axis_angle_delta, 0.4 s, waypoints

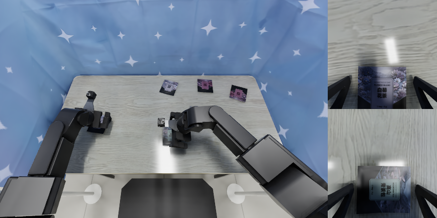R 433 -9 23, 0 44 -90, 100 0 0, 97. L 509 315 19, 43 -8 -90, -16 -99 1, 99. Base. Camera 217 23 610, 50 0 -87, 0 -100 0

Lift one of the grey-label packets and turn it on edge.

right position: -0.3 -0.1 0.6; rotation: -0.90 0.33 0.28 1.1; gripper: 10.0
left position: -0.1 0.1 -0.6; rotation: 0.82 0.02 0.57 0.5; gripper: 6.7
base: 0.0 0.0 0.0
